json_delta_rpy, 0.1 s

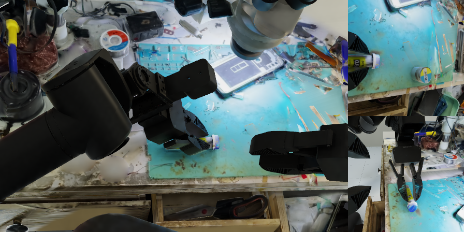R 437 -114 163, 1 84 -55, 13 -54 -83, 44. L 511 -24 26, 25 -62 -75, -93 -37 0, 20. Camera 0 10 872, 54 3 -84, 26 -96 14

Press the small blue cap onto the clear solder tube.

{"right": {"position": {"x": -0.3, "y": 0.3, "z": 0.3}}, "left": {"position": {"x": 0.1, "y": -0.2, "z": 0.8}, "grip": 0.36}}
